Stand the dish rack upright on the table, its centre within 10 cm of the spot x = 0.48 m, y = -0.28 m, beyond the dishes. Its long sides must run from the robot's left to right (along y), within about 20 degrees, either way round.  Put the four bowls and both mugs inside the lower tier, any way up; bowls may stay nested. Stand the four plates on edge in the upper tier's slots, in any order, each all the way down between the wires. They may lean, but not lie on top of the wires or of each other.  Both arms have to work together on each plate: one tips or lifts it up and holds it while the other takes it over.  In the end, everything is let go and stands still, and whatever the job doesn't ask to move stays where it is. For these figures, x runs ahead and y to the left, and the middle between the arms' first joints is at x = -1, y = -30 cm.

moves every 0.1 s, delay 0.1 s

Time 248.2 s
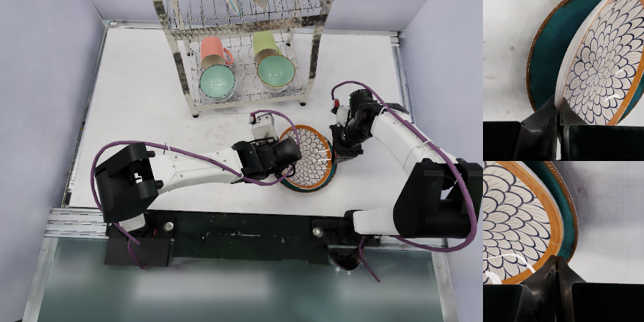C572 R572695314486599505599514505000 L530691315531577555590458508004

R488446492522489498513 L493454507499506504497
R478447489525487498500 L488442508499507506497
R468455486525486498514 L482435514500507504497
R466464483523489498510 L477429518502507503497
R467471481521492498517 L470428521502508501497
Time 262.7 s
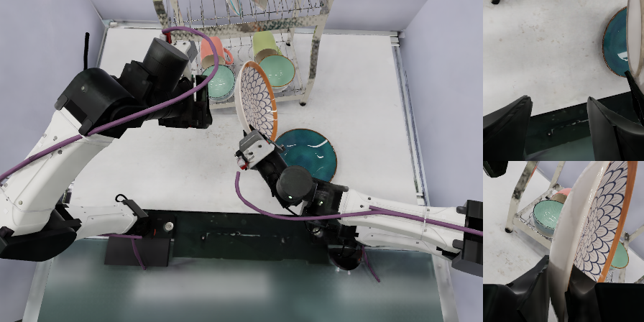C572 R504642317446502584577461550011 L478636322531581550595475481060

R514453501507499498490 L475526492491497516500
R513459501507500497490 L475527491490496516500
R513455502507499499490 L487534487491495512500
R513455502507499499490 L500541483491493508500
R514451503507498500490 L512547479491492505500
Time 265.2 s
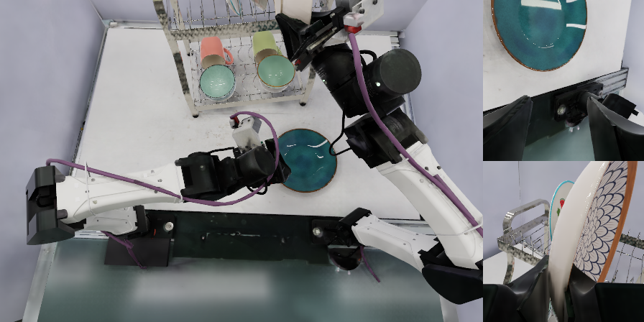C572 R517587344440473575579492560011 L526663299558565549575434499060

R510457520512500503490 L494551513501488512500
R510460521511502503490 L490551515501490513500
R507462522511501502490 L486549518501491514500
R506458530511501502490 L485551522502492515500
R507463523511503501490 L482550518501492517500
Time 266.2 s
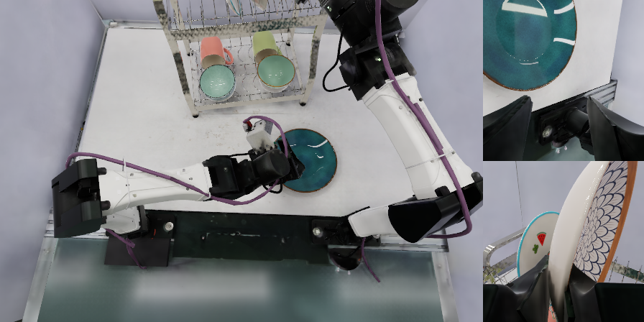C572 R517578371437467571575498566011 L536670303560561552570429502060

R504482524507506497490 L469541510500493519500
R503477525508506497490 L469540510500493519500
R504480524507506496490 L469541510500493519500
R507484517506507496490 L469541510500493519500
R507489513504507495490 L469541510500493519500
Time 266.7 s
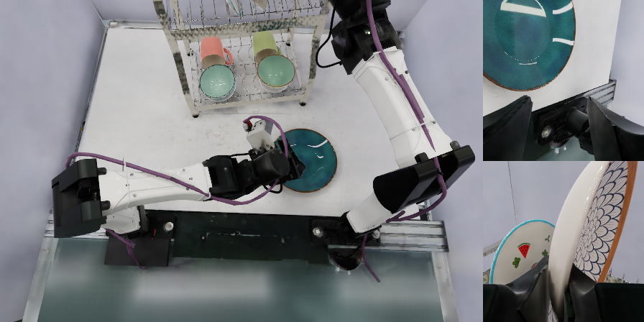C572 R516577383437466570575499566011 L536670303560560552570429502060

R507492509503507494490 L469541510500493519500
R507491507503506494490 L469541510500493519500
R507491506503506494490 L470539509500493518500
R508492506503507494490 L473533506500494517500
R508492506503507494490 L478522503500496513500
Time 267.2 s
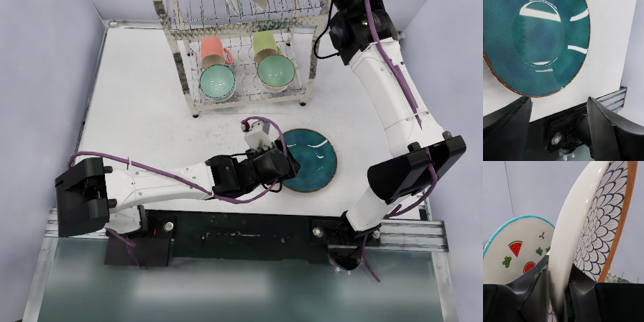C572 R515580387436470571574500567011 L533676305554564554575434504060

R508491506503507494490 L484512502501497509500
R508490506503507495490 L485510501500498508500
R509488504504507495490 L486510501500498508500
R509486501506506495490 L486510500500498508500
R510485499506506495490 L486510500500498508500
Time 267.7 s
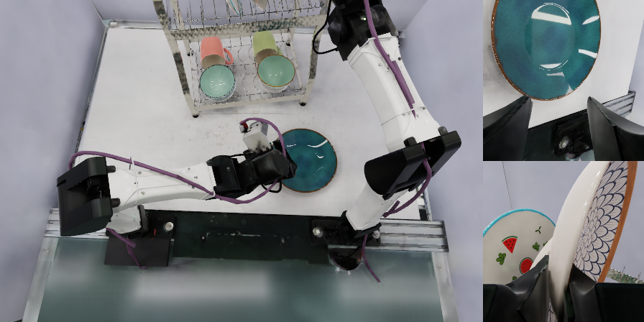C572 R515583390436475572575502567011 L532677305552565555576436505060

R510483498507506496490 L486510500500498508500
R510481498508507496490 L486510500500498508500
R509481497508507496490 L486510500500498508500
R509481497508507496490 L487510500500499507500
R509481497508507496490 L490507500500499506500
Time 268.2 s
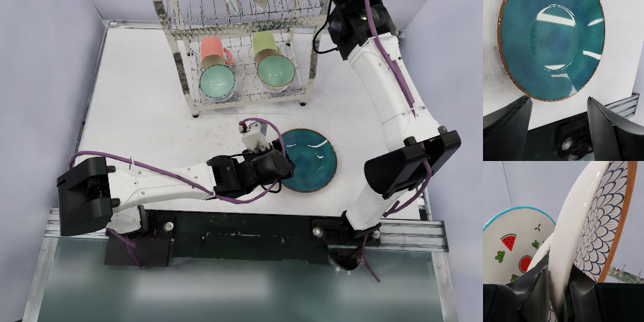C572 R515583390436475573574502567011 L530678306549567556578438505060

R509481497508507496490 L493505499500500504500
R509481497508507496490 L495503499
R509481497508507496490 L497502499
R509481497508507496490 L498502499
R509481497508507496490 L498501500
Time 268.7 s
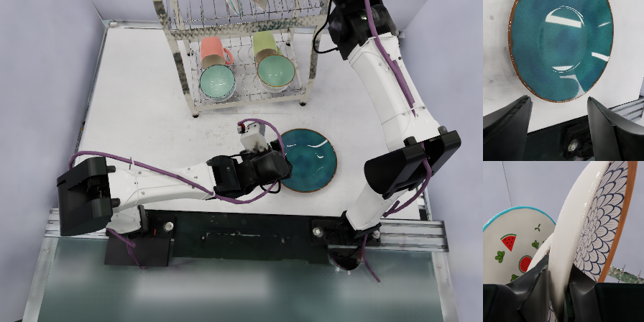C572 R515583390436475573575502566011 L529679306547568556580440506060

R508484497507506496490 L498501499
R506488498506504497490 L498501499
R504493498504503497490 L498501500
R503494497503502497490 L498501499
R503494497503502497490 L498501499
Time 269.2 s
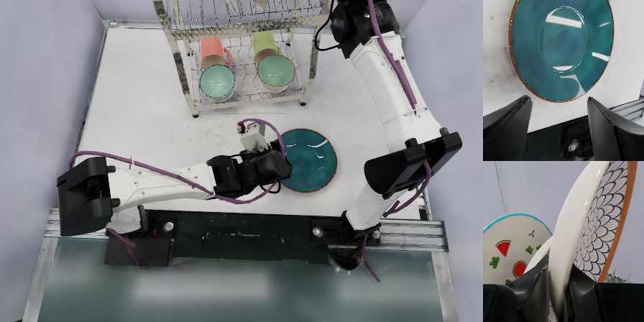C572 R517580390438474574577499564011 L529679306547568556580440506060

R503494497504502497490 L498501500
R502494497504502497490 L498501499
R502494497504502497490 L498501500
R502494497504502498490 L498501499
R503494497504502498490 L498501499
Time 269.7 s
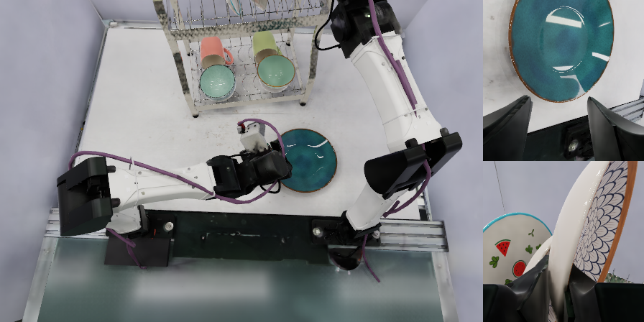C572 R517580390438474574577499564011 L529679306547568556580440506060

R503494497504502498490 L498501499
R502494497504502498490 L498501500
R500504496501501496490 L498501500
R498514496497501495490 L498501500
R497523496494500494490
R495533496491500493490
R496537496490500492490
R495537494489500492490
R497532492491500492490
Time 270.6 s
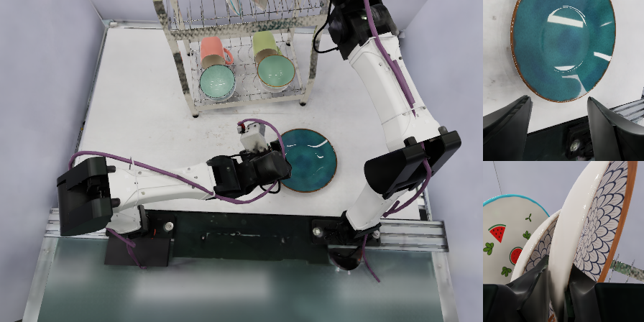C572 R516588391438483576577502563011 L529680306547569556581441505060

R498526490492500493490
R500524490494500493490
R502522490495500494490
R502513489498500495490
R503512488498499495490
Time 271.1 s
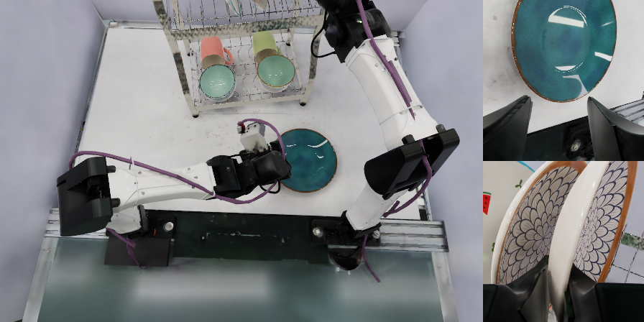C572 R517599392439495579578507562011 L528680306546569556581441505060

R503511488499499496490
R504513488499499496490
R503511489499499496490
R503512492498499496490
R502514494498499496490
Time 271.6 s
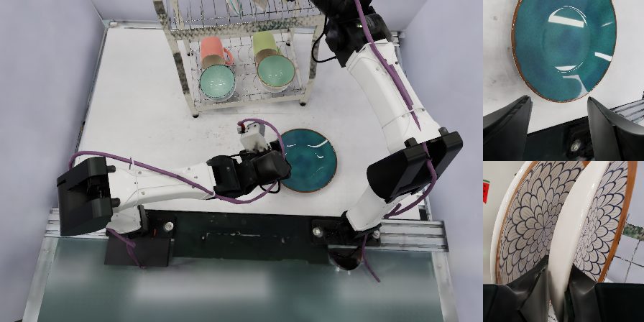C572 R517601391438497579578507562011 L528680306546569556581441505060

R503517494497499496490
R503520494497499495490
R503521494496499495490
R503520495496499495490
R503520495496499495490
R503520495496499496490
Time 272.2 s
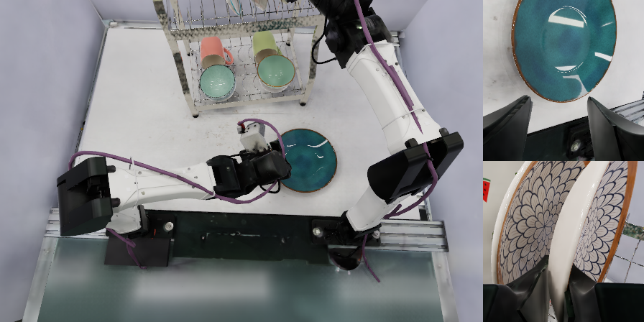C572 R517601390438496579578507562011 L528680306546569556581441505060

R503520495496499496490
R503520495496499495490
R503519495496499495490
R503519495496499495490
R503519495496499495490
R503519496496499495490
R503518496495500496490
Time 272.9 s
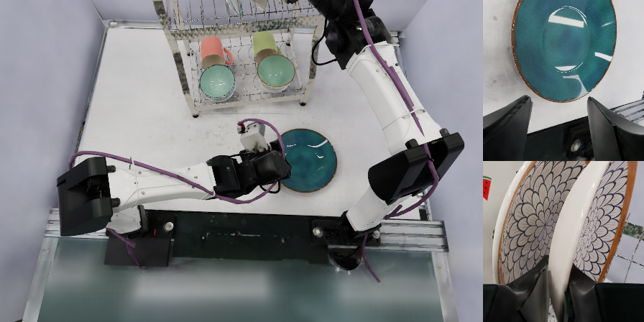C572 R517602390438497578578506562011 L528680306546569556581441505060

R502517499495500497490
R502517499495500497490
R502517499495500497490
R502517499495500497490
R502517499495500497490
R502517499495500497490
R502516499495500497490
R502516500495500497490
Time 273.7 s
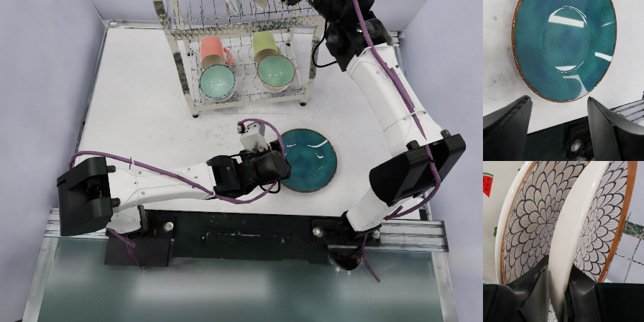C572 R517602389437496578578505563011 L528680306546569556581441505060

R502516500495501497490
R502516500495501497490
R502516500495501497490
R502516500495500497490
R502516500494500497490
R502516500494500497490
R502516500494500497490
R502516500494500497490
R502516500494500497490
R501512500494500497516
R501508500495500497516
R511505489495501497516
R518500478496500499500
R517498477497500499500
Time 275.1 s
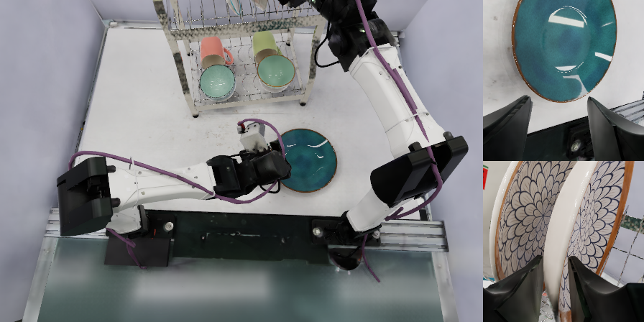C572 R519603388438499579579504562026 L528680306546569556581441505060

R520500472496499499500
R517505472495498499500
R511520480492498498500
R512527478487499497500
R512529475484500496500
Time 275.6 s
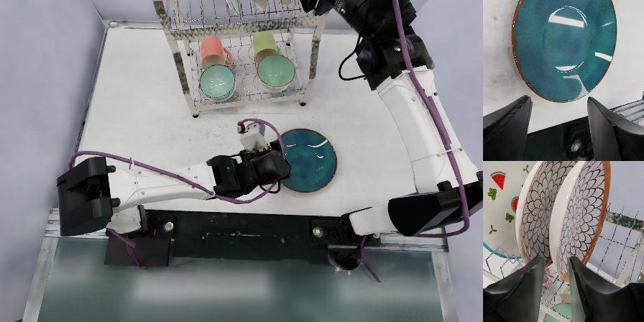C572 R529595375440496580580503560027 L528680306546569556581441505060

R514533471480501495500
R516535466477502495493
R516537465475503494493
R516542467474503494494
R517547468471504493495
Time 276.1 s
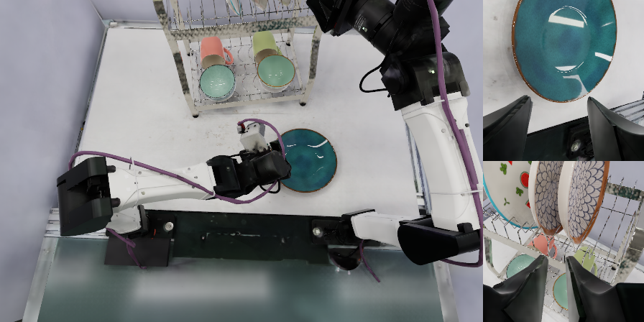C572 R536596361442509581581508558021 L528680306546569556581441505060

R519547468471505493495
R519544469472505494500
R520541469473506494500
R522538468474506494500
R520535472476506495500
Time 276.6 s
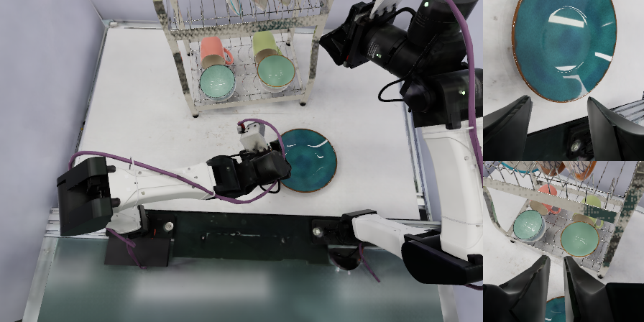C572 R543606347448533579585516550016 L528680306546569556581441505060

R520539473475506495494
R520542474474506495494
R518541478475506495495
R519544480475506495500
R519546481475506495500
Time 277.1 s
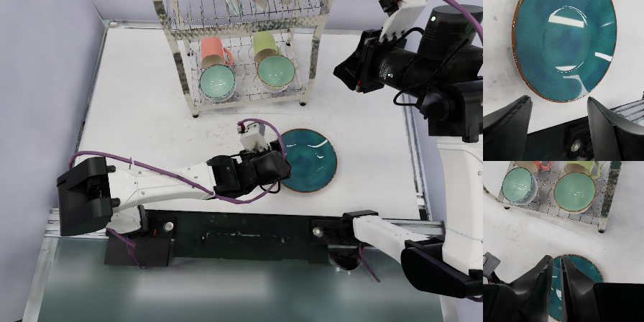C572 R551616337456553573590522538010 L528680306546569556581441505060

R518546483477506496500
R518552484475506495500
R518557484474506495500
R518556486474506495500
R519558487474506495500
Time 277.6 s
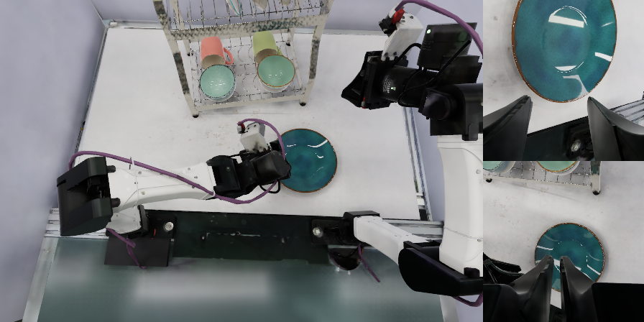C572 R558627330464568564593525526010 L528680306546569556581441505060

R519558487474506496500
R519557487474506496500
R519558487473506496500
R519558486473506496500
R518557486473506496500
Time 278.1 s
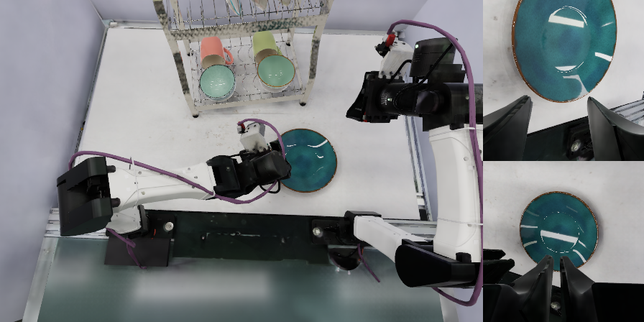C572 R566642326472581551596526512010 L528680306546569556581441505060

R519557484473506496500
R519556484473506496500
R518555483473506496500
R519555482473506496500
R519555481473506496500
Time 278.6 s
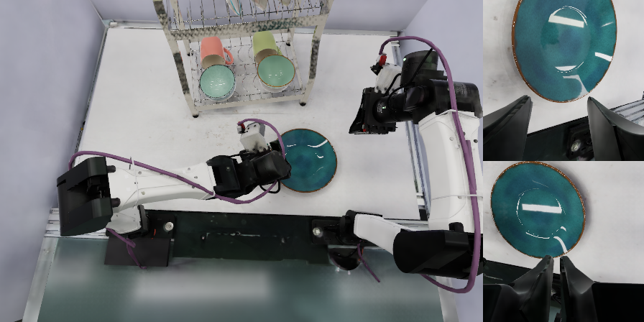C572 R573658322479592534597523498010 L528680306546569556581441505060

R519552480474506497500
R516553482475505497491
R514554483476504497491
R511553485478503497500
R505550487482501498500
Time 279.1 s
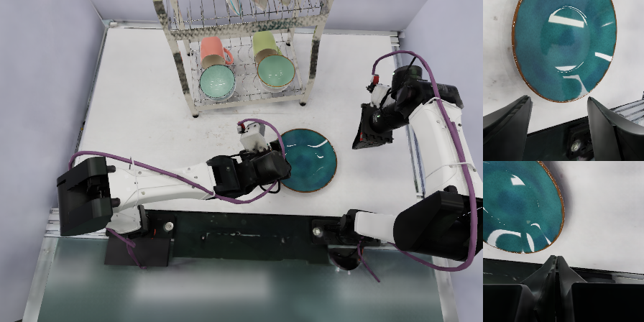C572 R580674318483598514597518487000 L528680306546569556581441505060

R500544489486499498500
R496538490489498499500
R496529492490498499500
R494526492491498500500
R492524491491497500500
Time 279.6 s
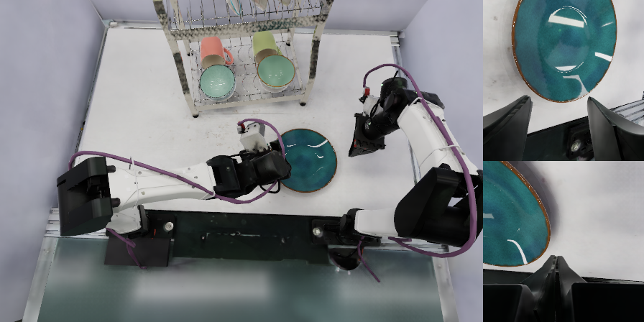C572 R582685317486599507598515485000 L528680306546569556581441505060

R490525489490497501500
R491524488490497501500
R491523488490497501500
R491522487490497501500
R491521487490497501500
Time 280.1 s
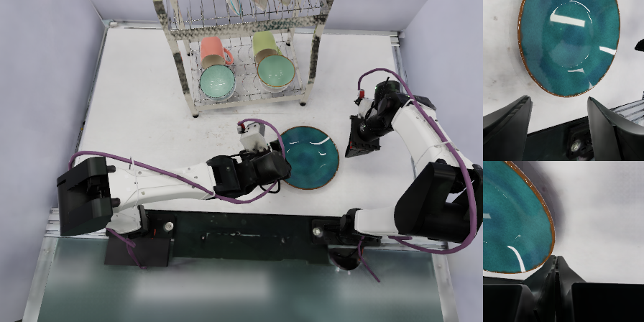C572 R581690318486599508598515487000 L528680306546569556581441505060

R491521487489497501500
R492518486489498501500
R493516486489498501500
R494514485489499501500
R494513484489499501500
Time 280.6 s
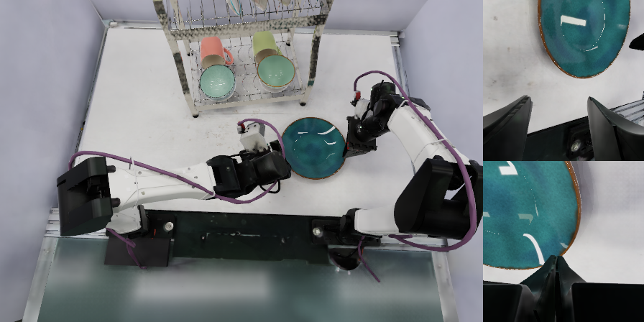C572 R580692318486599508598515489000 L528680306546569556581441505060

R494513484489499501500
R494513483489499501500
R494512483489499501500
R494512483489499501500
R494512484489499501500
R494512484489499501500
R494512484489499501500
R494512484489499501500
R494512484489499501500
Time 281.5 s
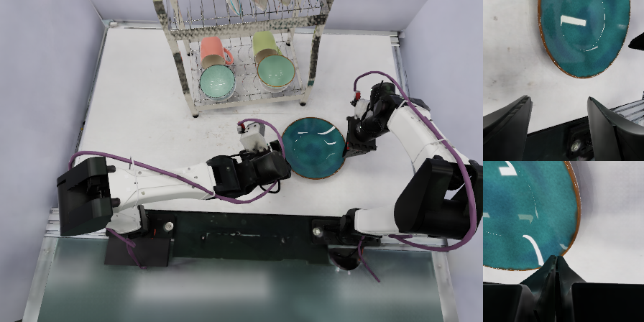C572 R580693318486599508598515489000 L528680306546569556581441505060

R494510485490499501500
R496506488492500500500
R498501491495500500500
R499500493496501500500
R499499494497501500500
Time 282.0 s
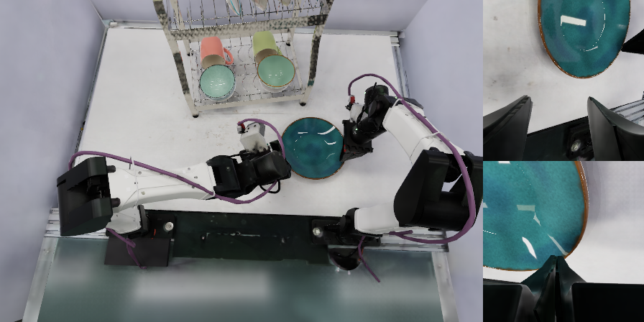C572 R578695316485599502598515490000 L528680306546569556581441505060

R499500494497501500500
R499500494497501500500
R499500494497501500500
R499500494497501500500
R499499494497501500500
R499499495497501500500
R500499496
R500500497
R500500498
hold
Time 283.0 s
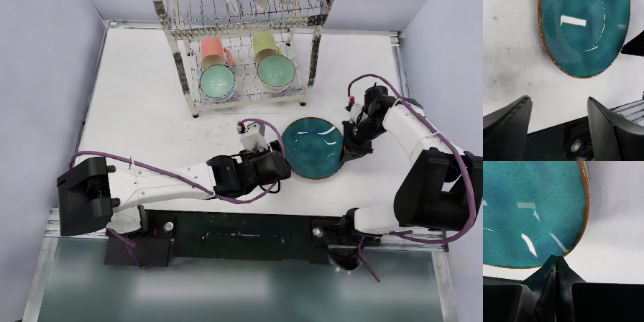C572 R578695315485599500598515489000 L528680306546569556581441505060

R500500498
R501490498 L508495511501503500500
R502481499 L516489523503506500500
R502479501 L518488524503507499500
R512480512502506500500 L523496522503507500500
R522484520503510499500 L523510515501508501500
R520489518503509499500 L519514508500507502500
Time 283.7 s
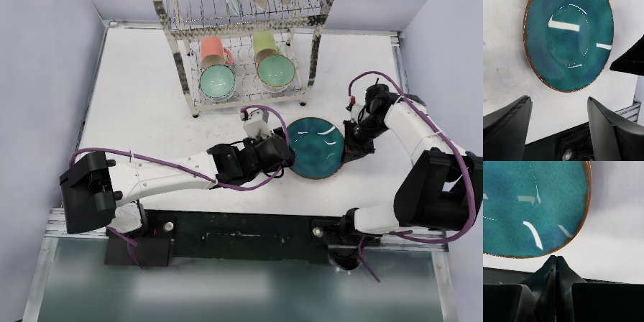C572 R579692315485599497598515488000 L531676313548566558580440502060

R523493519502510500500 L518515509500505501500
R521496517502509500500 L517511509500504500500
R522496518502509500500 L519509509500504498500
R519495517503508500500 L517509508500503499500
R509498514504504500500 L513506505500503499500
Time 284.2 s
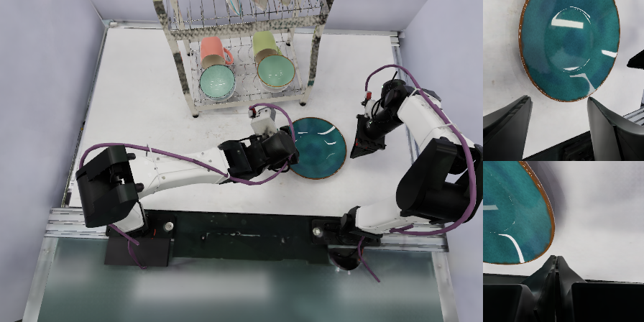C572 R586692318484599498596515476000 L535681317548567556581441501060

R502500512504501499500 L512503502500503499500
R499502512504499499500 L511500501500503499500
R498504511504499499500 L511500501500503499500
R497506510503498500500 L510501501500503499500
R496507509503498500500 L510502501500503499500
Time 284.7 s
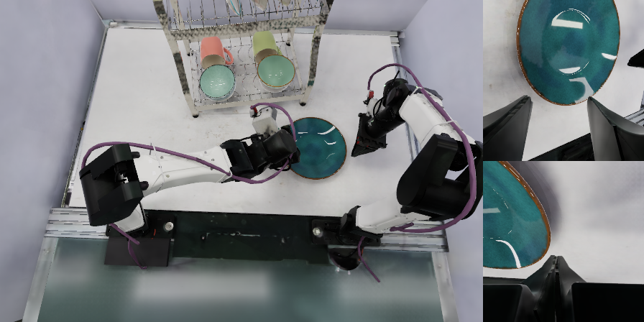C572 R587693320485599498596515475000 L536682317549567556581441500060

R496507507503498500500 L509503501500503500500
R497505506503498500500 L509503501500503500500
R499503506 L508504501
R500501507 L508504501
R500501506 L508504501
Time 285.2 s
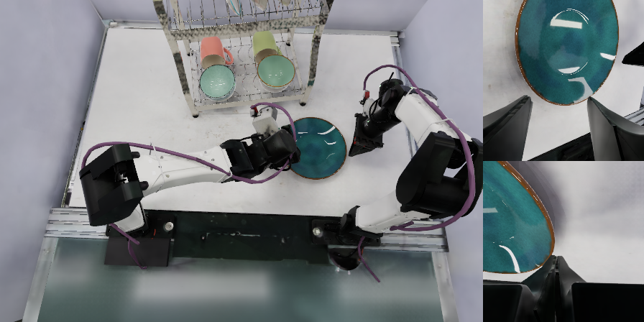C572 R586695320485599499596515477000 L536681317549567556581441500060

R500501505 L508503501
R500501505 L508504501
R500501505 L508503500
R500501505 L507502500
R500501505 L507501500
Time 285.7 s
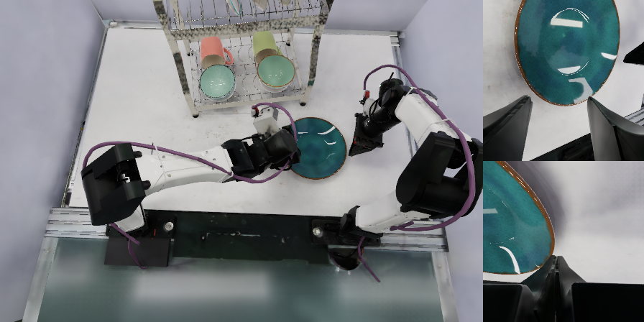C572 R586695321485599499596515477000 L536682317549567556581441499060

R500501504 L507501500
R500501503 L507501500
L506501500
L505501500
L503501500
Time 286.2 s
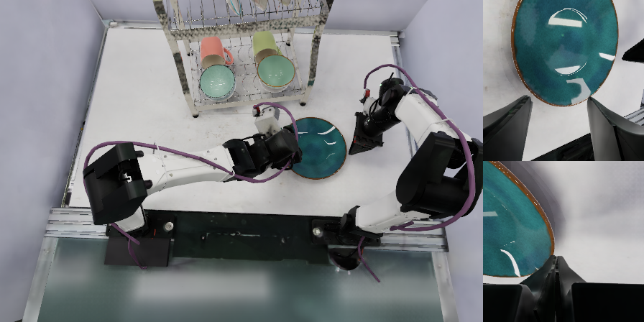C572 R586695322485599501596515478000 L537682317550567555581441499060

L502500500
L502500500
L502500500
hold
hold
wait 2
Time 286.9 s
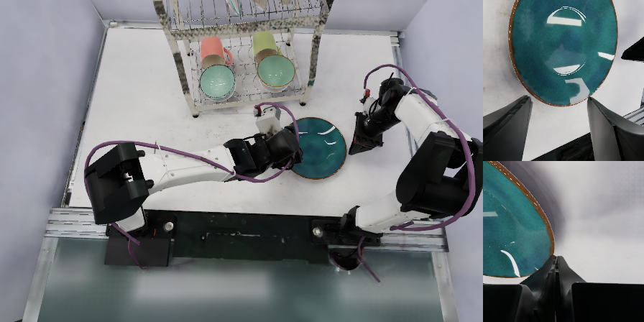C572 R586695322485599501596515478000 L538682317550567555581441498060

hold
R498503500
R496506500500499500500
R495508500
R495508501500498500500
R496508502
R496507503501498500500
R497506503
